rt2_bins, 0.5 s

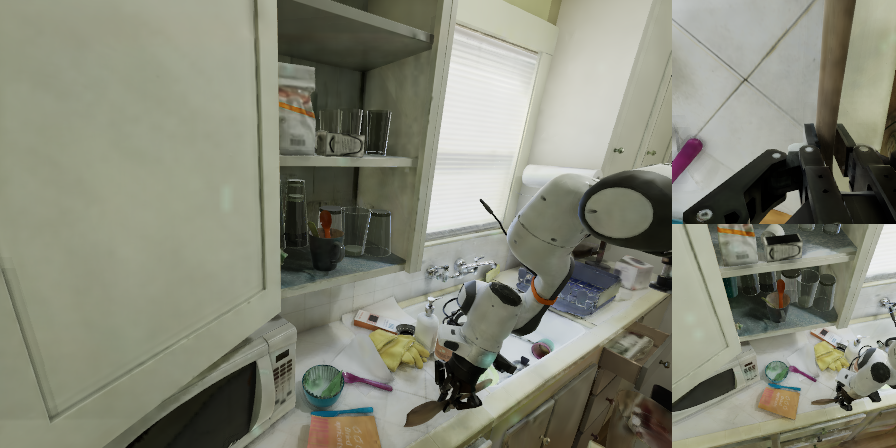R 384 -49 64, 20 12 -97, -92 37 -14, 14. Camera 228 572 688, 65 -71 -27, -73 -68 5

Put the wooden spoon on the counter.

0 127 127 112 128 130 127 255
